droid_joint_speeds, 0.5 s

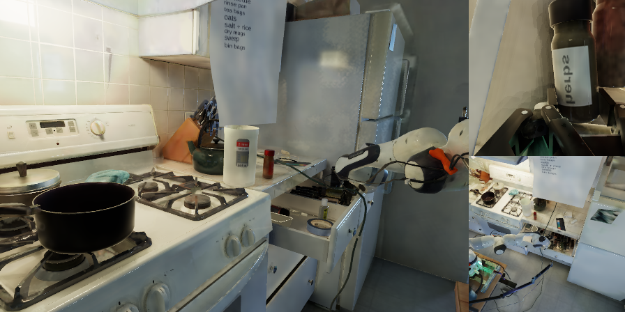R joints -50 89 -10 -30 25 140 99, 540 -686 -163, 33 -21 -92, 26 -92 30, 47. Camera 248 643 317, 54 -82 -20, -83 -56 5

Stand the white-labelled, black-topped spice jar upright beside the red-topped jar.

[-0.01, 0.00, 0.01, 0.00, 0.00, 0.00, -0.01, 0.96]
